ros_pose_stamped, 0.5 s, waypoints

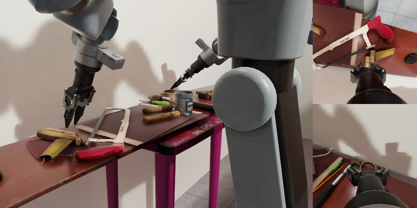R 529 -373 39, 67 32 -67, 42 -91 0, 101. L 435 259 41, 37 8 -93, -21 98 0, 33. Camera -256 751 296, 60 -76 -24, -79 -62 0
right_pose: {position: {x: 0.5293, y: -0.3733, z: 0.0395}, orientation: {x: -0.891, y: -0.199, z: -0.398, w: 0.089}}
right_gripper: {position: 0.1006}
left_pose: {position: {x: 0.4350, y: 0.2586, z: 0.0405}, orientation: {x: -0.106, y: 0.976, z: 0.019, w: 0.191}}
left_gripper: {position: 0.0328}

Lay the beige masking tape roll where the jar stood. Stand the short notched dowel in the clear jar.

right_pose: {position: {x: 0.5387, y: -0.3736, z: 0.0081}, orientation: {x: -0.890, y: -0.211, z: -0.393, w: 0.093}}
right_gripper: {position: 0.1005}
left_pose: {position: {x: 0.4302, y: 0.2600, z: 0.0124}, orientation: {x: -0.104, y: 0.977, z: 0.021, w: 0.187}}
left_gripper: {position: 0.0317}
